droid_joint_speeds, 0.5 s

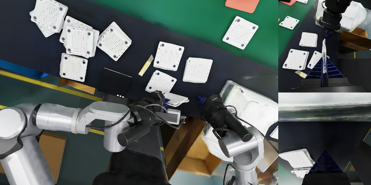R joints -11 -47 26 -115 -50 82 36, 246 -209 20, 1 15 -99, -100 -3 -1, 0. L joints -40 50 -57 -129 55 53 82, 237 -40 141, 6 -68 -73, -94 -27 18, 11. Camera 544 185 767, -43 -15 -89, 32 -95 0

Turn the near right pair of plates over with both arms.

[0.01, 0.00, 0.01, 0.01, 0.01, -0.02, -0.01, 1.00, -0.33, 0.19, -0.45, -0.07, -0.27, -0.37, 1.59, 1.00]
